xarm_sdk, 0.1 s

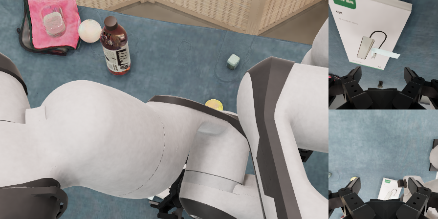R 324 -243 302, -3 0 -100, -100 -1 3, 85. L 240 -17 76, 18 65 -74, -98 8 -16, 78. Camera 18 -69 1003, 40 7 -91, 18 -98 0
right.set_servo_cartesian([324.2, -242.8, 301.7, 178.3, 0.2, -89.3])
right.set_gripper_position(849)
left.set_servo_cartesian([240.1, -16.7, 75.7, -167.6, 40.6, -86.5])
left.set_gripper_position(777)

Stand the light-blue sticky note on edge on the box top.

left.set_servo_cartesian([237.4, -16.1, 68.0, -171.3, 45.1, -98.8])
left.set_gripper_position(779)
